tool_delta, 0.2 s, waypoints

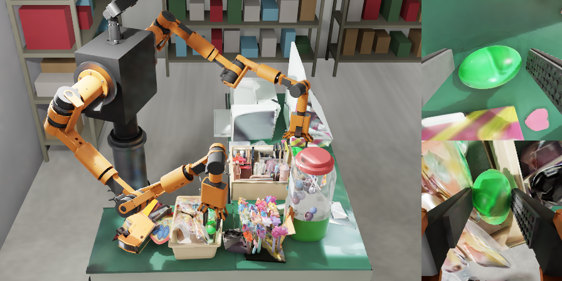R 3 1209 1244, -6 100 2, 91 6 -42, 39. L 392 1297 1806, -2 99 -10, -96 1 27, 70. Camera 1317, 0 56 83, 100 0 0

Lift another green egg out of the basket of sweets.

R500498470500500499490 L500500481500500498502
